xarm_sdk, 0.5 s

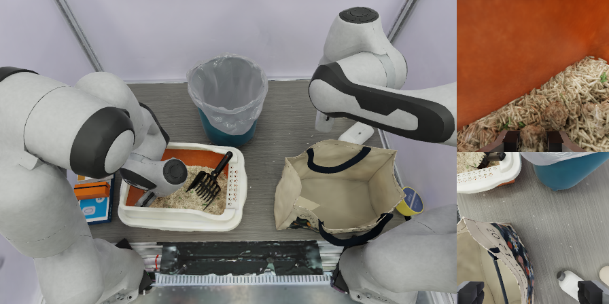R 356 -225 338, -2 -1 -100, 96 -27 -1, 77. L 269 291 35, 21 43 -88, 83 -55 -8, 21. Camera -123 15 956, 50 2 -86, -1 -100 -3
right.set_servo_cartesian([356.2, -225.1, 338.3, -179.2, 0.9, 74.4])
right.set_gripper_position(842)
left.set_servo_cartesian([268.8, 291.5, 34.8, -175.0, -28.1, 53.9])
left.set_gripper_position(230)

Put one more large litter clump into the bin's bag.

right.set_gripper_position(848)
left.set_servo_cartesian([264.0, 258.4, 82.8, -169.3, -11.7, 41.9])
left.set_gripper_position(197)
